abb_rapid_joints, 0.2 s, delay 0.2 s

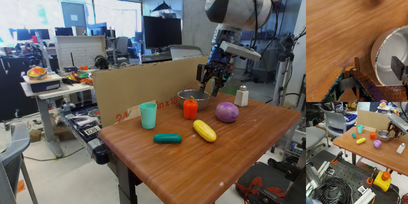R joints -11 40 -3 -97 25 135 -11, 668 -107 51, 7 26 -96, 33 90 27, 55. Camera 275 431 253, 76 -55 -35, -59 -81 -1
MoveAbsJ [-10.7,39.6,-2.9,-97.2,24.8,134.8,-11.1], vmax, fine, tool0;
g_MoveTo 54.9;

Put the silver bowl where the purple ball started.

MoveAbsJ [-10.8,41.8,-2.2,-96.6,25.4,137.6,-11.4], vmax, fine, tool0;
g_MoveTo 11.3;
